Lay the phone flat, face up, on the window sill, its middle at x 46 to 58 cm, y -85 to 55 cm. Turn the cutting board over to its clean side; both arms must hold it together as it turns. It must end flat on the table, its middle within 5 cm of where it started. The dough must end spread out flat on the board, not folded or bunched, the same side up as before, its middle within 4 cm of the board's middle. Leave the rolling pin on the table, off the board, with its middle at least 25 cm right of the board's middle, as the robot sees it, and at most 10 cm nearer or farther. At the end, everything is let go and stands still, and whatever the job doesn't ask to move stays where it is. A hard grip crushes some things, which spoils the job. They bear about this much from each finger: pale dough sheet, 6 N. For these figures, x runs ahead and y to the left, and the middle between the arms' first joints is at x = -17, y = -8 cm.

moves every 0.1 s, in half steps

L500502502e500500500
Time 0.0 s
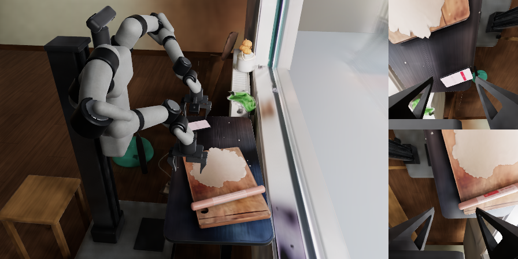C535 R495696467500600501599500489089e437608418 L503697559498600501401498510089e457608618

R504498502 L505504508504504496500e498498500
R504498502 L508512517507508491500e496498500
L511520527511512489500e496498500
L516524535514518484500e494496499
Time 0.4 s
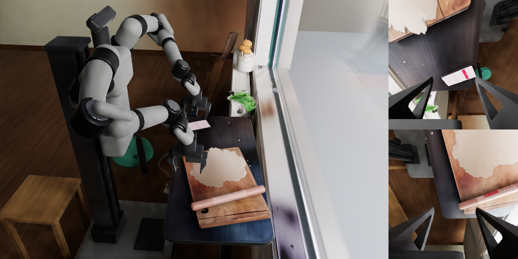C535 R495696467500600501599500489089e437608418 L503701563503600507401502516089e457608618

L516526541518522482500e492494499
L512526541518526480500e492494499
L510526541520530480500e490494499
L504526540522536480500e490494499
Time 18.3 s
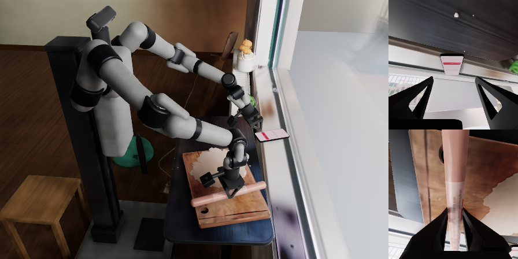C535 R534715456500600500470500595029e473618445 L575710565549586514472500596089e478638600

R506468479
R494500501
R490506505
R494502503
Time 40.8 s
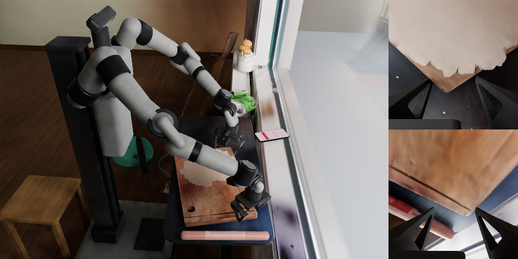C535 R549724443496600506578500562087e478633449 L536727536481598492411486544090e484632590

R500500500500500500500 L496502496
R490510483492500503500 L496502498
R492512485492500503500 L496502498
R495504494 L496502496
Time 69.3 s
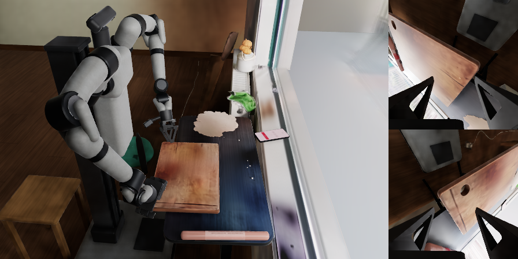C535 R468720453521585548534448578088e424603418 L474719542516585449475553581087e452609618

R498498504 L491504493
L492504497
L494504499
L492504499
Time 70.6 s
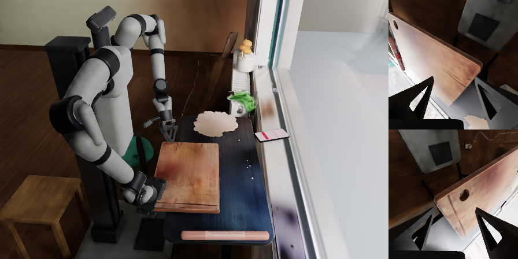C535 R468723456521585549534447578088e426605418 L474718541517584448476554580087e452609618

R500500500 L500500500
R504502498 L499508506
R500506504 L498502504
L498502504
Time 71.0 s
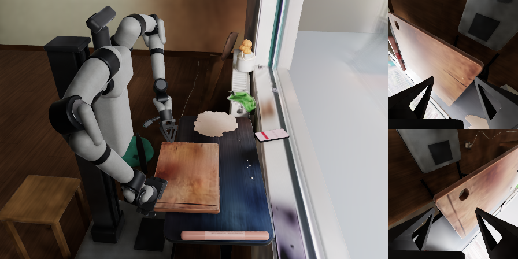C535 R468723456522584549534447578088e425605418 L474718541517584448476554580087e452609618

L498504504
L500504504
R500502498500498502500 L495508527
R500502496498498504500 L489510545504500504500
R502508502 L493522531506500503500
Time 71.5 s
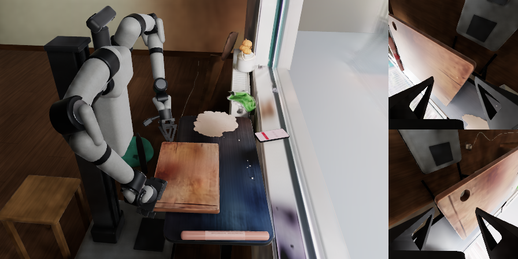C535 R468723456520585549534447578088e426606418 L473720546515585449475553581087e451608618

R507514507 L502530498
R507518511 L504532476
R505520510 L504532478
R505520508 L505532485
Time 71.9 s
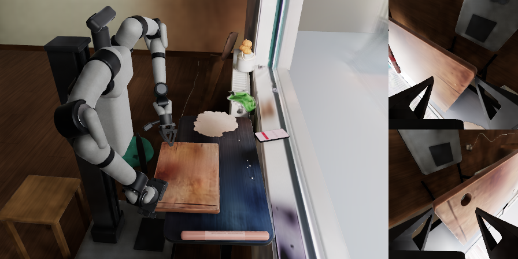C535 R468727458519585549533447578088e428608418 L473725542515585450476553581087e455613617

R509518507 L505532485
R507504507500500500482 L501516490500498500483
R505492506500500500482 L501498494500498500483
R506460497513500509479 L502464502489498511478
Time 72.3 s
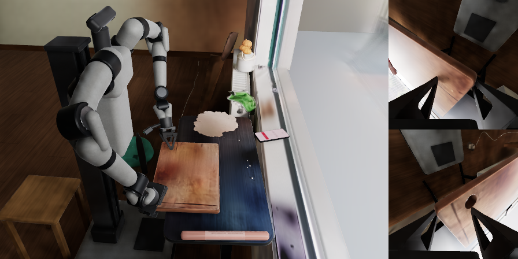C535 R468728457518586548535449579067e429609417 L473728543514586451474551582068e456615617

R508430499528502519489 L504432502474498523489
R518414498536504522485 L512414499466498526484
R524418500536504520491e496492496 L516418498468496525490
R526422501536506518488e499502494 L522422498466494524488
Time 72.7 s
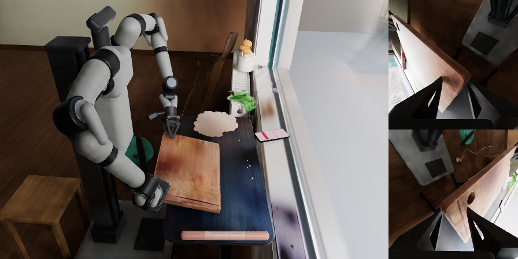C535 R470714455506577564545441567049e428606417 L474714544500576435461560570048e452607618

R526426503538510516492 L526428499464492520493
R521432508540510518490 L528434501466488520490
R527434507540510518494 L530434499468488519494
R535434506540514518492 L534436499468486521492
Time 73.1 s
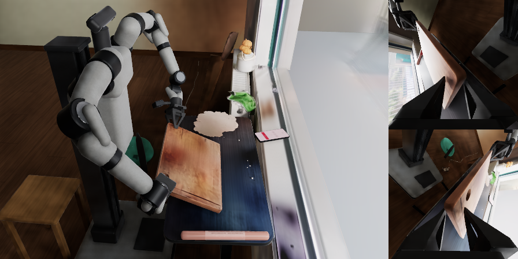C535 R475702453503560580558434548037e430608417 L479702545495559420447567553037e451605619

R539434506538516518495 L538436498468484521495
R541438506536516518493e510528495 L542438498468482521493e499510508
R543440506534516519500e510530495 L544440496470480521500e499514508
R543448504530520521468 L542450498472478525468
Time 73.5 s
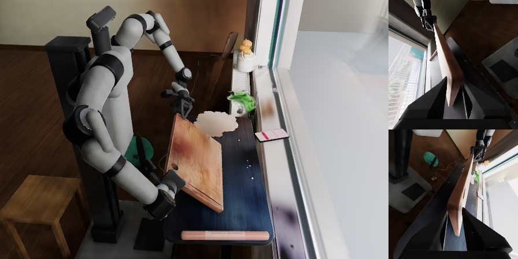C535 R483690453508541591572434523027e433612416 L488690545499541409432566531028e451606620

R543452504529520523470 L540454500477478527470
R529470505515510513476 L526472499487488515475
R513486505504500502477 L508492499496498504476
R500496504502498500477 L498500498500502500477
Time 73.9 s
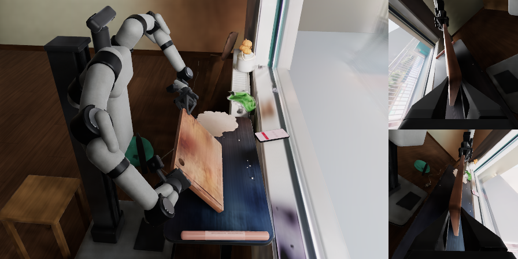C535 R487685453513533593578438511023e437613418 L492685545503534406424562519023e451607620

R498498504502498500477 L496500496500502500477
R499498506
R501496506
R500496504
R500496504
R500498504
R500498504
R520476502507506511490 L520478500493492513490
R542454500514516521490 L542454500486484524490
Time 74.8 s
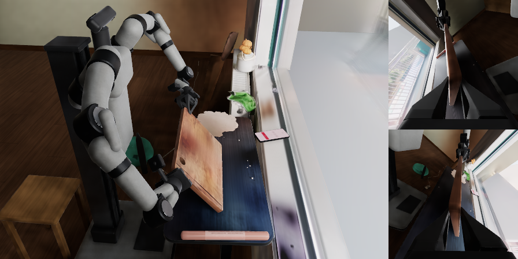C535 R489683453515529594582444505023e439612419 L495683545505532405420558516023e451606620

R552438501513516525490 L548440501487482529490
R552432501509512525478 L544434502489482529479
R541434504507508533479 L537438506493490533480
R541434506506504540480e464446498 L541440508495494535480
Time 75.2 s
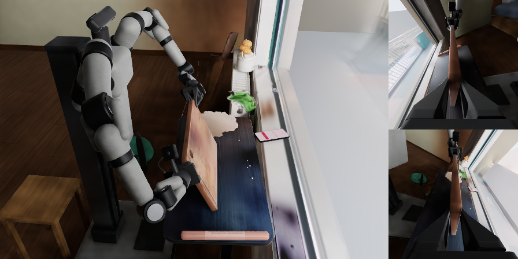C535 R497675454516528595592462496020e442606423 L502674546504530405407536507021e449602620

R533442511504502542480e459450494 L535452510497498534490
R521452510504502536490 L531460509497498534490
R517472508503504534490 L525470510499500534490
R519474510503504532490 L525472511499500532490
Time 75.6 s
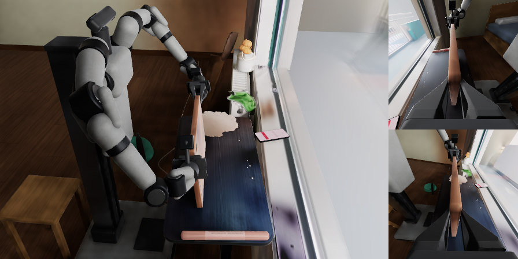C535 R500670456508530595599492494020e437599423 L505671548496531405401508507021e448599619

R519478510503504532490 L527474513501498532490
R519482510503504534490 L527478513501498534490
R523486510503504534490 L529484511499498532490
R525490508503504534490 L531490511499498532490
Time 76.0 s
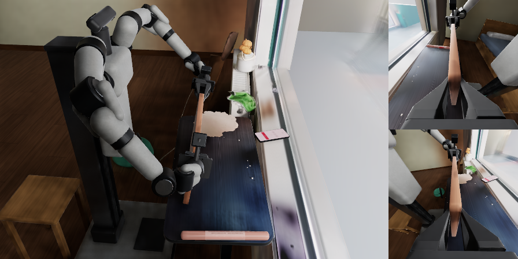C535 R502670459501529596598518493020e439597424 L508670551487531406402481508020e449599619

R531496505503504534490 L539496506499498534490
R537500504503504534490 L543498504499498534490
R546506501503502534490 L550506501499498534490
R550516499504502536490 L554514500500498536490
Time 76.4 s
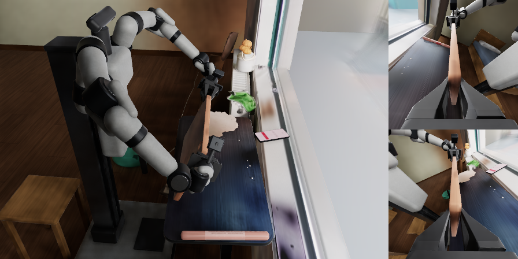C535 R508673461495527596590543493020e445599427 L515673552479528407410456507020e456603617

R556530498499510532490 L558526494503490532490
R558540496495516529490e537534510 L559536492509482527490
R542526496496514517490e518522502 L546524493506484516490
R544530496491518515490 L547524489507484513490
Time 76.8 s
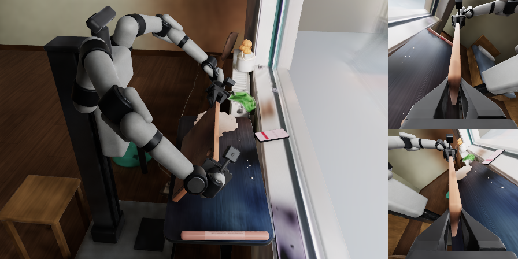C535 R516680460495529596580559486021e453605429 L523681552479530407419441499022e464608613

R550540495488520519490 L555536490512478519490
R548530497491518515490 L551528489511480513490
R542530502489518515514 L545532489513480513514
R548542501486526520507 L551544491518474516507
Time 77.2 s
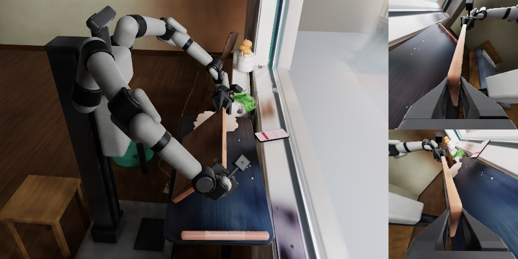C535 R524688460503537593569567471027e458608432 L531689551487538408428433483027e469611610

R551546505486530522508 L553548487516468518508
R541538504492530521500 L543536488510468519500
R536540502492530521505 L539538490512468521505
R536540502490530523500 L537540490514468521500
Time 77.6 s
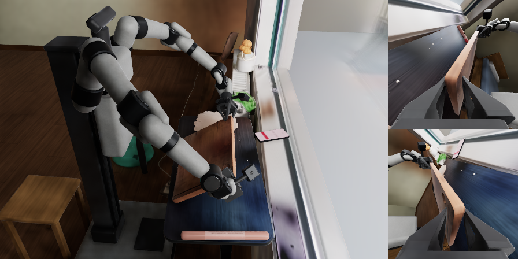C535 R532697460516546588550573453034e463611435 L539698549500547412443427461034e474615606

R532542503488528523506 L533540491514470521506
R530542503486528524500 L531540493514470521500
R528542501487528526506 L529542491516472522506
R526544503485526526500 L527542491518474522500
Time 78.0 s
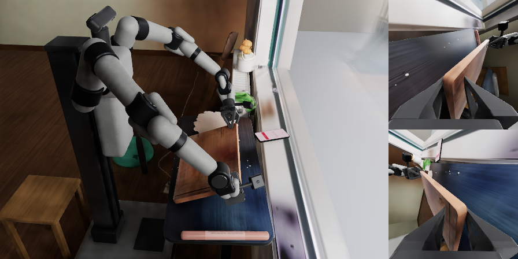C535 R538707461522558579527574438042e467615440 L545707548509559419463427443041e478619601

R522546504483524526508 L523542490520476522508
R521544504483524526506e523528524 L521542488520476522506
R519542504480522524511e523528528 L519542486522476522511
R515542505478520524507 L517540486522478522508
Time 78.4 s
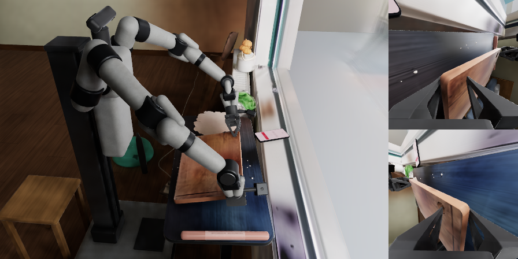C535 R542717462522572565503567425053e472620446 L548717547511573433484434426053e483624594

R513532509482516522509 L513530485520484518510
R511524511488512517506 L511522485516488514505
R509516509491508511507 L509514487511492511506
R507512509493506509500 L507508485507494509500
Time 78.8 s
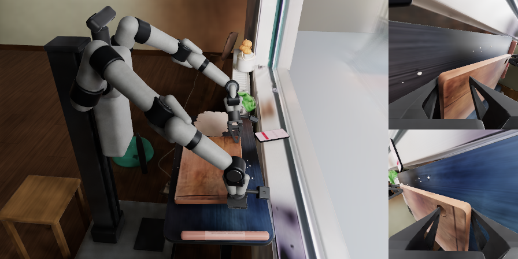C535 R543723462518581556491558419064e477624453 L550723546508582444495444417063e486627587

R504500500497504506517 L506496495502496504518
R503490494500502502515 L506488501498498502516
R500488478502500500508 L506486518496498500509
R500488464 L507488529
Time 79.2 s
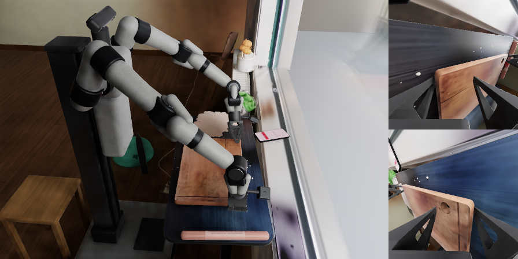C535 R543722461517581556490558419079e478624455 L550723546506582443496443418080e487627586

R500462462 L509460531
R497436472 L509430529
R499402474 L509400529502496500460
R502386462496504500500 L507388527504496500460
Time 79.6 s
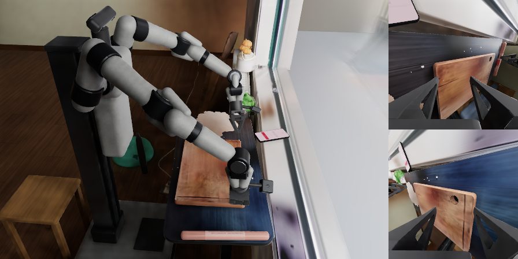C535 R544709459517580557491559420079e476617451 L551708549507581442496442419056e485620591

R501426468 L502430522502498500460
R500472480 L504474518502498500472
R491506489 L495504513502498502487
R489508493 L493506511
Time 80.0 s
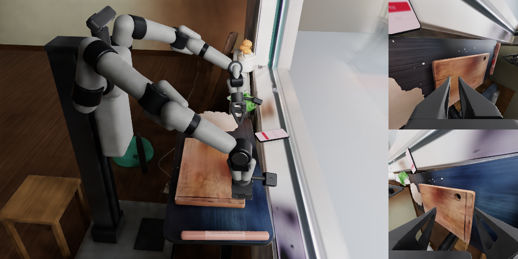C535 R545702457518581556491558419079e474611449 L552701550508581442496442418017e484615593

R493504491 L497504510
R493502491 L497502508
R495502492 L499502508
R497500494 L499502506
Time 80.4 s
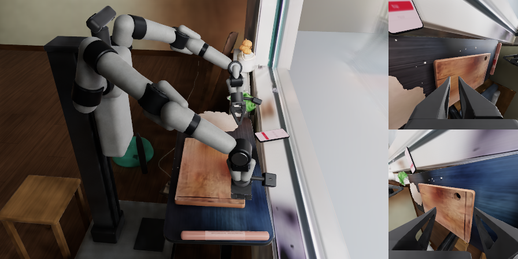C535 R544702457518581556490558419079e474611449 L552702551508582443496443418017e484615593

R498500496e495500490
Re495500490
R498502496
hold
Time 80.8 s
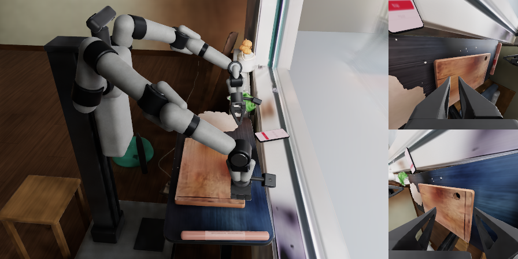C535 R544702456518581556489558419079e474611448 L552702551508582443497443418017e483615593

hold
hold
hold
hold
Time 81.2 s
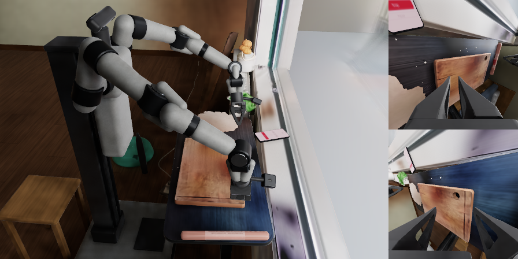C535 R544702456517581556489558419079e474612448 L552702551508582443497443418017e483615593

hold
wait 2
L500500502e500500500
L503504506502500498500e500500500
L505508512506502495500e500500500
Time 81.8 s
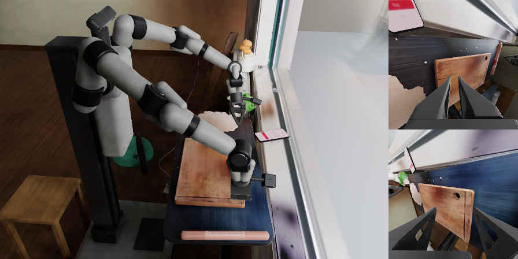C535 R544702456518581556489558419079e474612448 L552703552508582444496444417017e483616594

L508510519511506493500e500498500
L510510523515508488500e498498500
L515512525517510486500e498496502
L517514530518512484500e498496502
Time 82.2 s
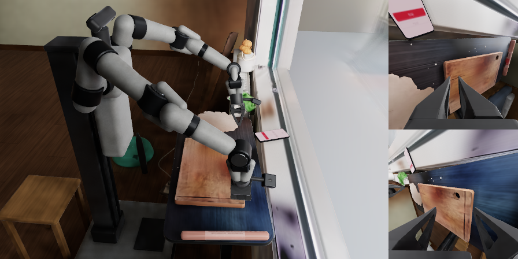C535 R544702456518581556489558419079e474612448 L553706557511587453488454412017e483615594

L522512536520512482500e498494502
L524508536522516480500e496492502
L528504539526518477500e496492502
L534500539527522473500e496490502
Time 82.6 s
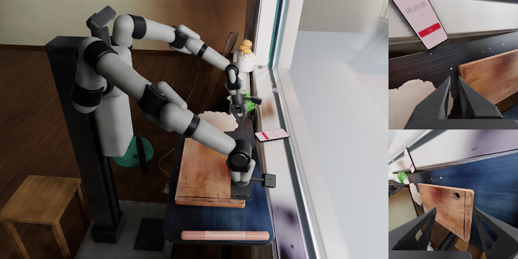C535 R544702456518581556489558419079e474612448 L557709565520592466472472408017e483615594

L534498539527526473500e496490502
L536492539527528473500e496490502
L539486532527530471500e496490504
L541482526529534471500e496490504
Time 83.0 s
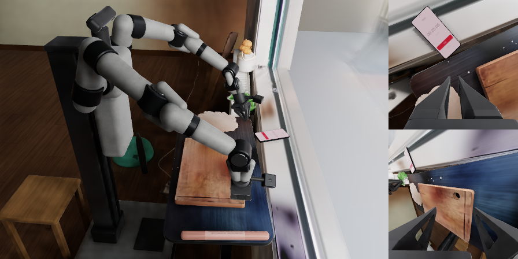C535 R544702456518581556489558419079e474612448 L564709573532593481451499413017e482613595

L540480520529536471500e496492502
L539476512527540471500e496490502
L539474504527544471500e494490505
L534472495527548471500e494490505
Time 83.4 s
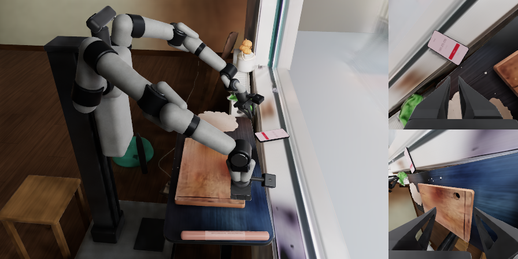C535 R544702456518581556489558419079e474612448 L572706575547588488431528433017e481612596

L527470485525550473500e494488505
L520472476526552475500e494488505
L515472470526554477500e494488505
L506478461526558479500e494490505
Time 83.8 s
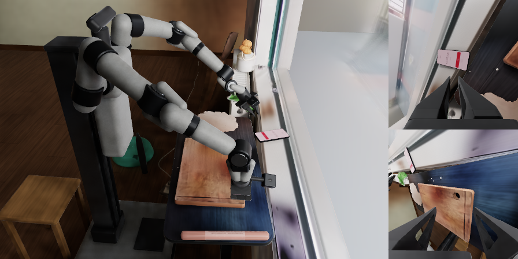C535 R544702456518581556489558419079e474612448 L575701570556581484419550470017e480610597

L496484458526558481500e494490505
L483488455527560485500e492488505
L473494454525560487500e492488505
L467498455525560489500e492488505
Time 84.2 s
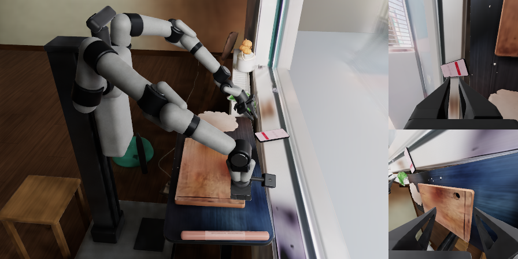C535 R544702456518581556489558419079e474612448 L571701561556579474422560515017e478609598

L458506460527560491500e492490505
L448510465528562495500e492488505
L443516472528560497500e492488503
L440520482528558497500e492490505
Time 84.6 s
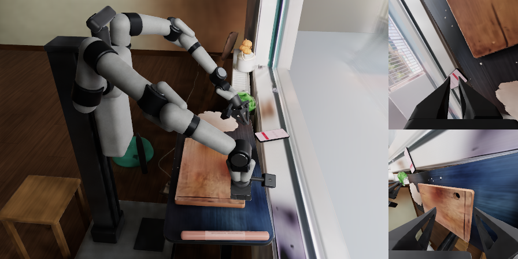C535 R544702456518581556489558419079e474612448 L560704554546582467440556557017e477607599

L434522487526556499500e492490505
L431526495528554501500e492490505
L432526507528552503500e494490503
L435524513528550503500e494490503
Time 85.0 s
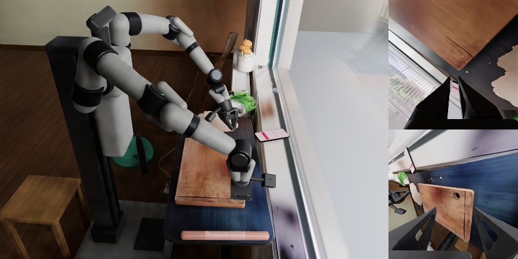C535 R544702456518581556489558419079e474612448 L545710553531589467467542584017e476606599

L440524522528546503500e494490503
L442522526528544503500e494492503
L447522532526542503500e494492503
L451518535526540503500e494492503
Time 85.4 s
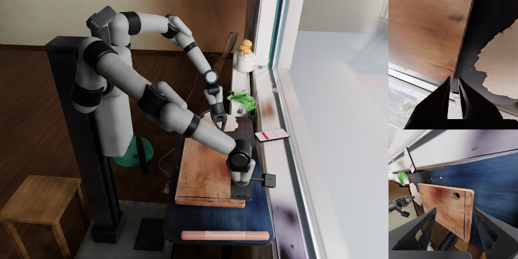C535 R544702456518581556489558419079e474612448 L532716558519595477495525597017e475605600

L458516538524536504500e494492503
L464512538522532502500e494492503
L470510537522528502500e494492503
L473506535520526502500e496494502
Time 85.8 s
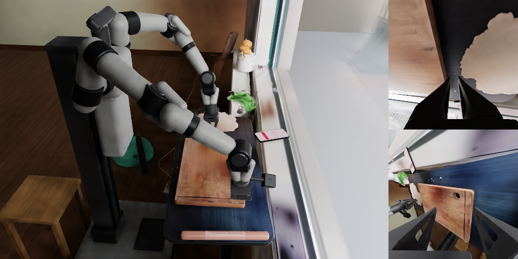C535 R544702456518581556489558419079e474612448 L523720565512598487516511598017e474604601

L481504532518522500500e496494502
L487502529514518501500e496494502
L490502525512514501500e498496500
L496500519510510499500e498496500
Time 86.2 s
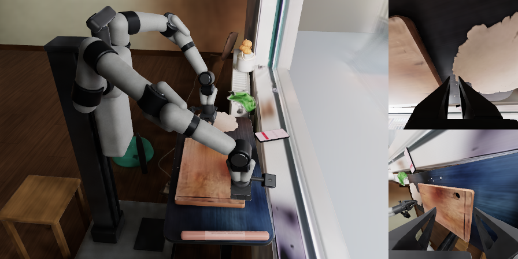C535 R544702456518581556489558419079e474612448 L520721569510599494527503596017e473603601

L499498512506506499500e498496500
L503496506e500496500
L507496505
L507496505
L507496505
L507496505
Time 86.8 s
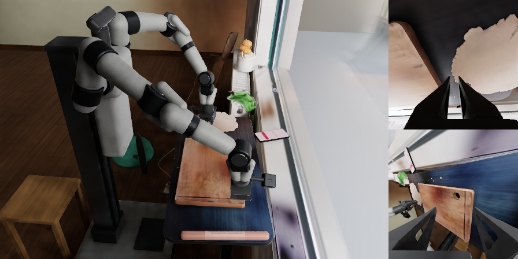C535 R544702456518581556489558419079e474612448 L519721570509599496528502596017e473603601

L504498504
hold
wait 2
L502512500
L502522500
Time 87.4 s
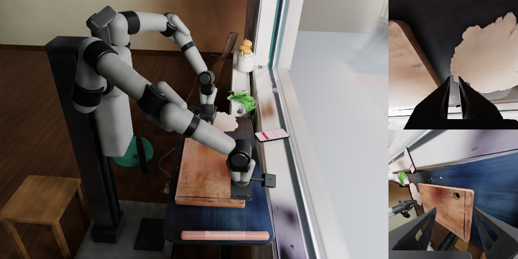C535 R544702456518581556489558419079e474612448 L520721571510599497529500596017e473603601

L504526502500502500500
L500524496
L501520494
L501516494
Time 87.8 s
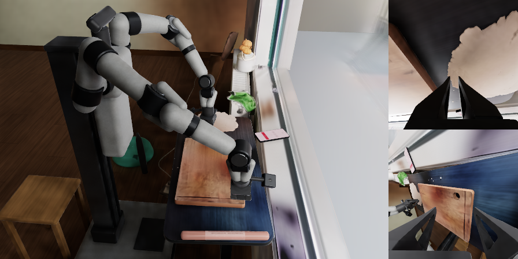C535 R544702456518581556489558419079e474612448 L520725572509600498530499595017e475606600

L499514494
L499514494
L501514494
L501514494
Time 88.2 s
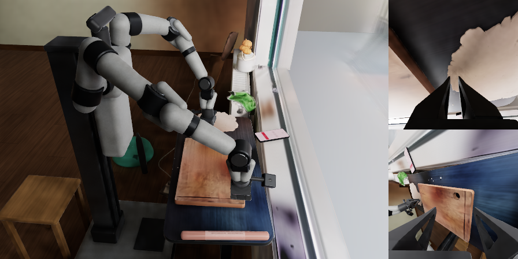C535 R544702456518581556489558419079e474612448 L519728572509600498530499595017e475608600

L501508494
L501504494
L503502494
L503502494
